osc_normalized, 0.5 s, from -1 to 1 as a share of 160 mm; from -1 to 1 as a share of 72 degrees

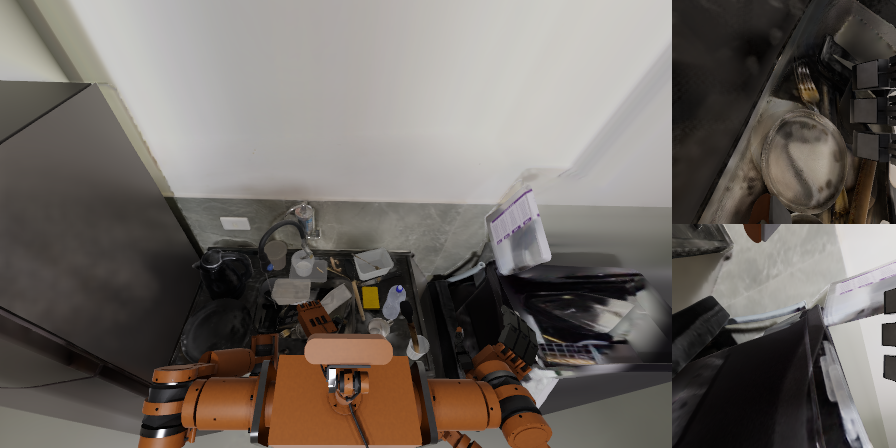R 245 -483 315, 79 -1 -61, 0 100 -3, 114, tips -129 -30 147, -227 -163 111, -204 -195 107, -176 -221 96. L 347 107 46, -29 17 -94, 24 97 10, 90, tips -132 49 137, -183 151 123, -158 179 122, -129 202 111. Camera -120 35 1258, 68 -2 -74, 0 -100 3

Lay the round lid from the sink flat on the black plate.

[0.000, 0.000, 0.000, 0.000, 0.000, 0.000, -1.00, 0.000, 0.000, 0.000, 0.000, 0.000, 0.000, 0.000, 0.000, 0.000, 0.000, 0.000, 0.000, -0.021, 0.011, -0.093, -0.036, -0.022, 0.019, -0.47, 0.000, 0.000, 0.000, 0.000, 0.000, 0.000, 0.009, -0.009, -0.003, 0.006, -0.005, 0.003]
